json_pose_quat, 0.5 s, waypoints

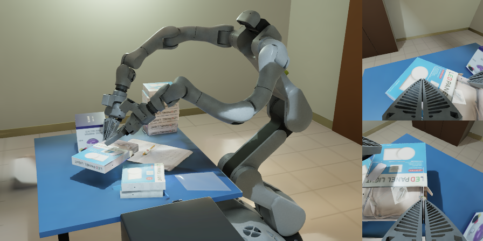R 710 -75 136, 39 36 -85, 65 -76 -2, 2. L 730 95 192, 73 -25 -64, -33 -94 0, 0. Camera 970 1691 872, -32 -88 -34, -94 34 0
{"right": {"position": [0.710, -0.075, 0.136], "rotation": [0.106, -0.902, -0.331, -0.257], "gripper": 0.002}, "left": {"position": [0.730, 0.095, 0.192], "rotation": [0.070, 0.892, -0.153, 0.420], "gripper": 0.000}}

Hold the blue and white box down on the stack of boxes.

{"right": {"position": [0.652, -0.004, 0.134], "rotation": [0.135, -0.851, -0.444, -0.245], "gripper": 0.000}, "left": {"position": [0.646, 0.164, 0.177], "rotation": [0.077, 0.882, -0.153, 0.439]}}
